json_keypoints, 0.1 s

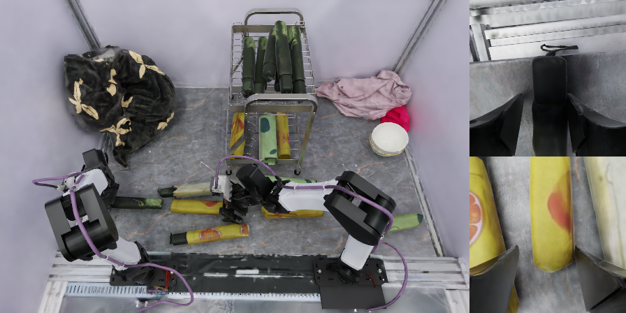R 196 64 38, 4 80 -60, 100 -8 -5, 65. L 225 469 19, 3 50 -87, 100 -10 -2, 49. Camera -158 12 962, 51 2 -86, 0 -100 -2
{"right": {"points": [191.1, -31.7, 110.4, 153.0, 67.3, 39.9, 238.0, 60.3, 35.9]}, "left": {"points": [221.7, 409.6, 123.0, 260.0, 465.9, 18.4, 190.9, 472.6, 19.7]}}

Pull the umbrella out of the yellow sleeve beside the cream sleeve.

{"right": {"points": [195.8, -31.4, 140.4, 159.1, 71.4, 74.6, 244.8, 65.4, 73.4]}, "left": {"points": [224.8, 413.5, 131.4, 262.1, 461.6, 22.3, 192.3, 466.6, 23.0]}}
